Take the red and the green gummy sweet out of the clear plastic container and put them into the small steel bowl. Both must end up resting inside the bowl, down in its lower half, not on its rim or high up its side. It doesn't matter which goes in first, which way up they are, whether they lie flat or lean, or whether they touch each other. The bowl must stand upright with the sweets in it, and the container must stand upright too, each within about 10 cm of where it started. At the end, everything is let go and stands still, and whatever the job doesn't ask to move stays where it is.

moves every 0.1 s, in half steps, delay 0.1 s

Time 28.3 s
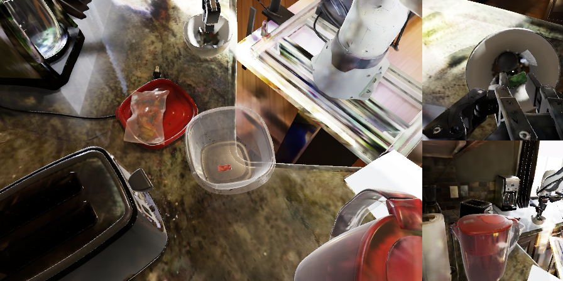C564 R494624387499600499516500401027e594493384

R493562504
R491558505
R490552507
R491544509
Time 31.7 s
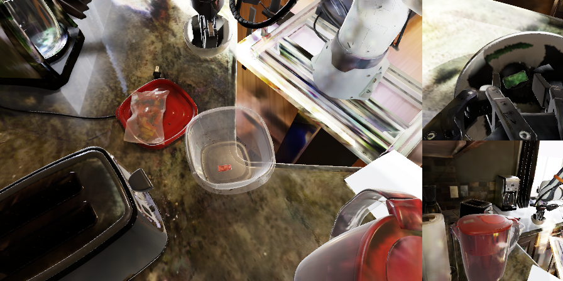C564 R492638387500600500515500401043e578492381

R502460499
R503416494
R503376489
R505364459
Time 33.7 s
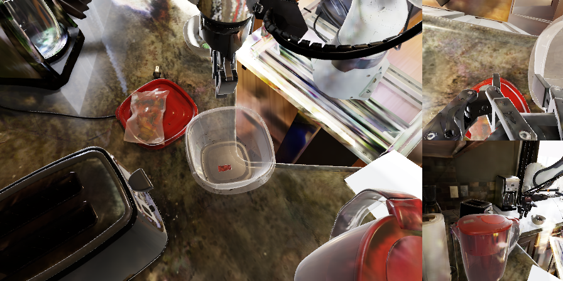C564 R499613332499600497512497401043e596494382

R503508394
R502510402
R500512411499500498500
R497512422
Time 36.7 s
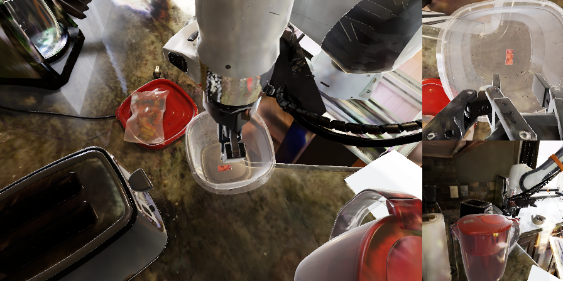C564 R500617305500600497512497401043e581492371

R505592504
R505586504
R503572505
R501556506
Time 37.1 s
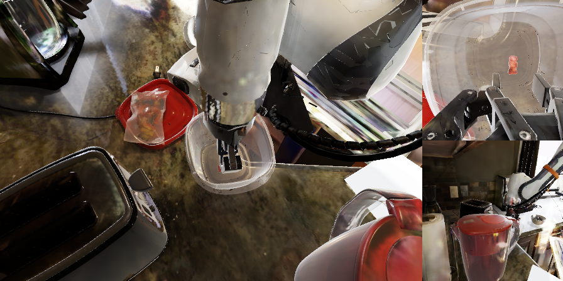C564 R500630305500600496511496401043e574493366

R501536506
R501528506
R502524508
R502522508
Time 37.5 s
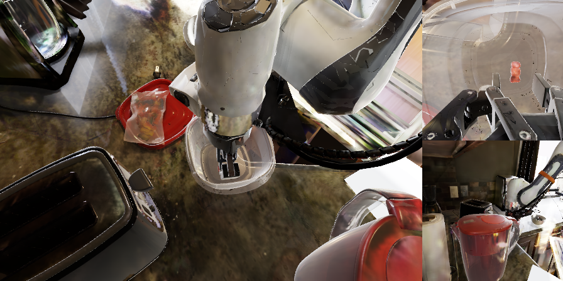C564 R500635305501600496511496401043e570494363

R503524510
R503524510
R503526510
R501522511
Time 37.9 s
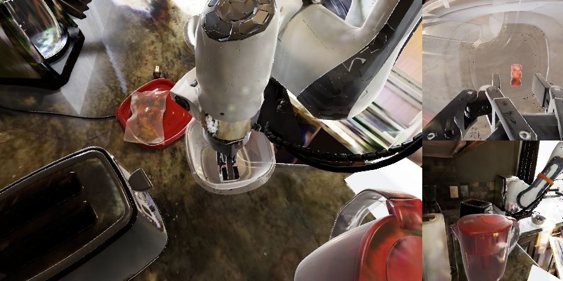C564 R500637305501600496511496401043e568494362

R501516511
R501510511
R501506511
R501504511
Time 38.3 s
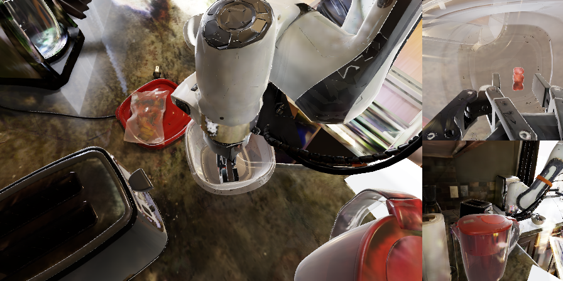C564 R500639305501600496511496401043e566495361

R501502511
R500502509
R499500507
R500498504
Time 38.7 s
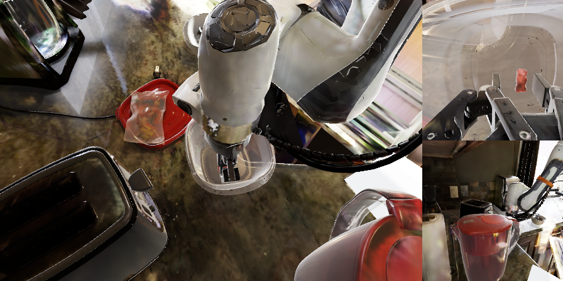C564 R501640306500600497512497401043e566495361

hold
hold
hold
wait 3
R501498502500502500460
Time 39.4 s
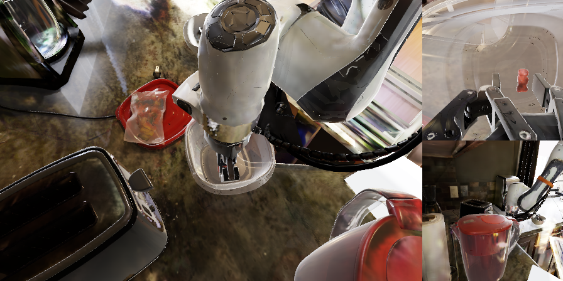C564 R500640306500600497512497401041e566495361

R500498500500502500460
R500498500500502500461
R502500499499500498471
R502500499499500498481
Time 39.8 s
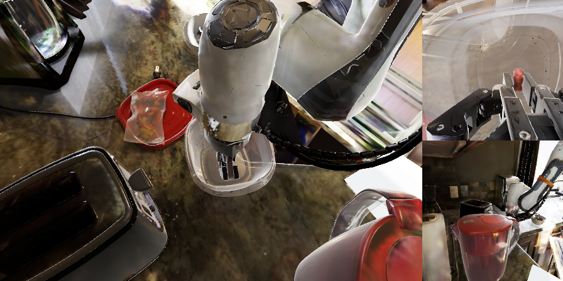C564 R500639306500600497511497401009e567494362

R502500499499500498491
R502500499499500498491
R502500499499500498491
R502500499
R502500499
R500500500
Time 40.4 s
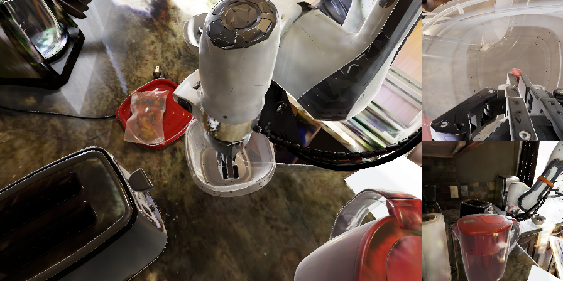C564 R500639306500600497511497401009e567494362

R500500500
hold
hold
hold
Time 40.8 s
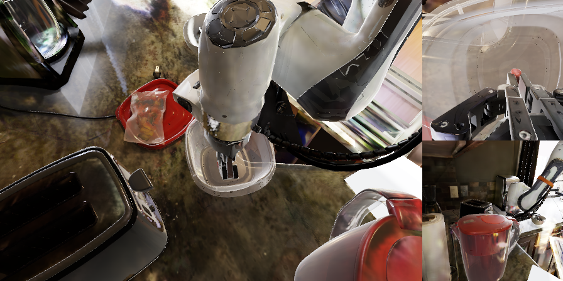C564 R501639306500600497511497401009e567494362

hold
R500486500
R500472500
R499444503
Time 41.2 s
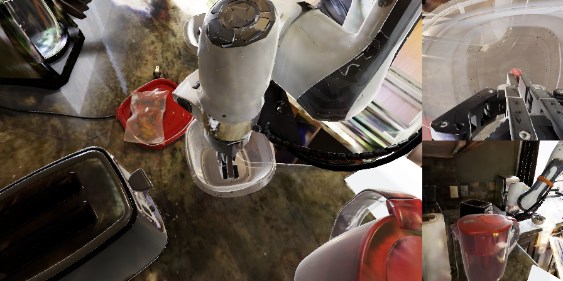C564 R501639306500600497511497401009e568494362

R498418501
R497382506
R498358513
R494364548
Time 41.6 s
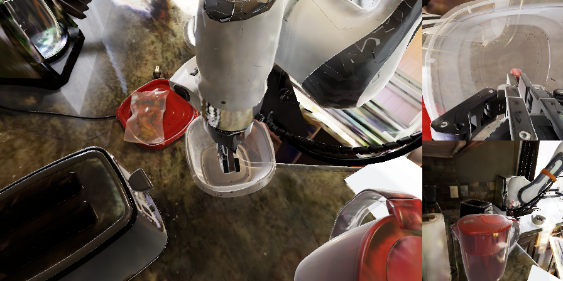C564 R500627306501600497511497401009e576493368

R491380582
R490424605
R492462613
R496490611503500501491
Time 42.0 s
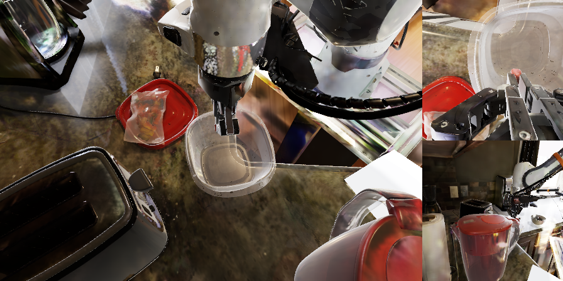C564 R498612320501600496511496401009e589492377

R496506608
R495508609
R491508611506500503491
R489506612506500503491
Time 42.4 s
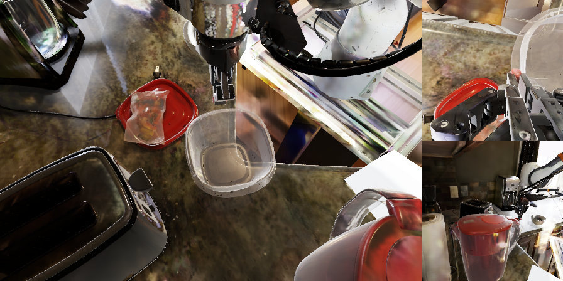C564 R498614334502600496511496401009e594493380

R488506610505500504491
R488506610505500504491
R488506610505498504491
R488508609505498504491
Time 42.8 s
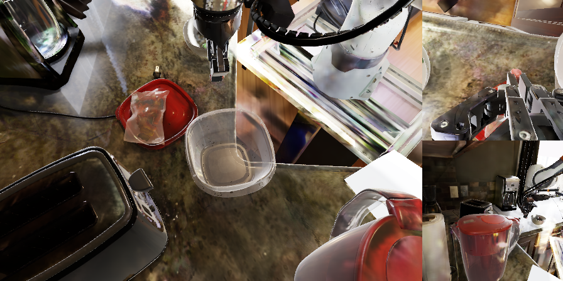C564 R497616349502600497511497401009e597494382

R487508607505498504491
R485510608505500504491
R485510608505500504491
R483512609506500506491
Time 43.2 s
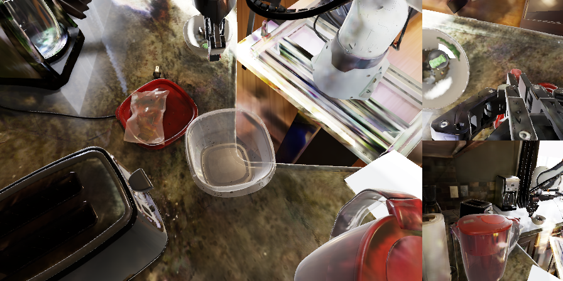C564 R496617364503600497511497401009e599494383

R483512604506498506491
R482510594506498506491
R481510580506498506491
R480510569506500506491
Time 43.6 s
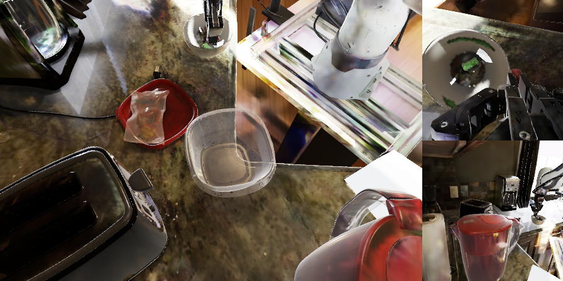C564 R495618375502600497511497401009e599494384

R482510560506500506491
R482510548505500504491
R482510543506498503491
R482510539506498503491
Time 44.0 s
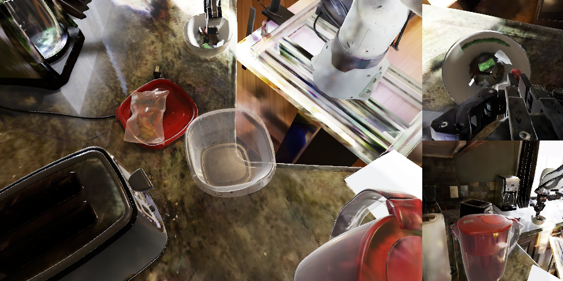C564 R495619381502600497511496401009e599494384

R480510540507500505491
R480508540507500505491
R481508542506500503491
R481508542506500503491
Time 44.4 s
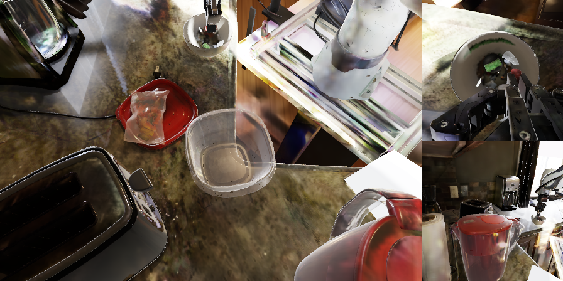C564 R495619383502600497511497401009e598494384

R480506535506500503491
R480504531506500503491
R479504525506500503491
R479502525506498503491
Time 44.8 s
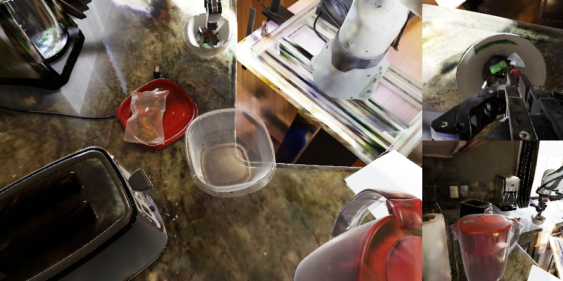C564 R495620385502600496511496401009e598494384

R478502523506498503491
R478502523506500503491
R483502518506500503491
R489504513
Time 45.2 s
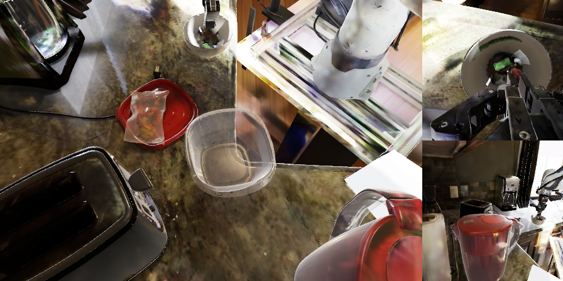C564 R493620387500600499512499401009e597494384

R494502506
hold
hold
hold
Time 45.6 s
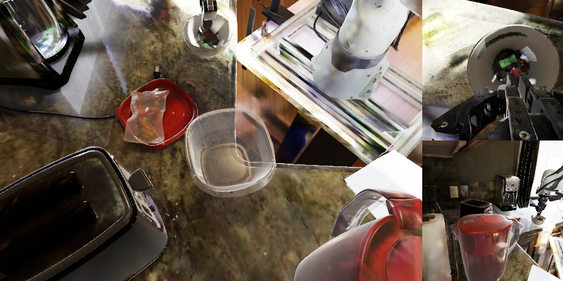C564 R492620388500600500512500401009e595494384

hold
hold
hold
hold
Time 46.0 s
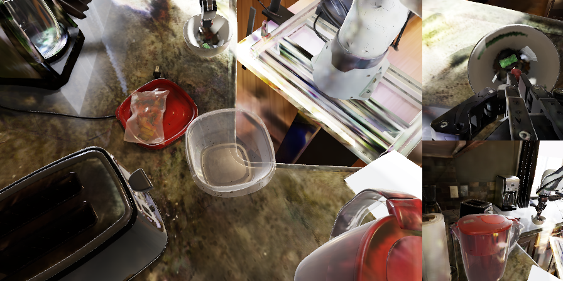C564 R492620388500600500511500401009e596494384

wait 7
R504500498
R504502498
R504502498
R504502498
hold
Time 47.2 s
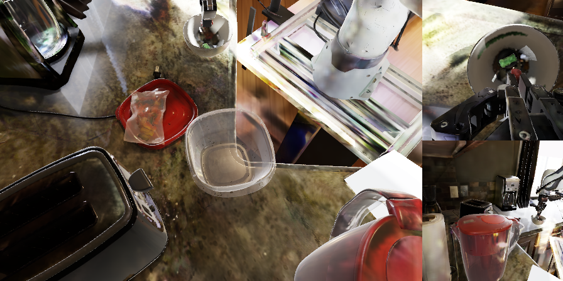C564 R492620387500600500511500401009e596494384

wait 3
R500526500
R498548501
R498558501
R497564504
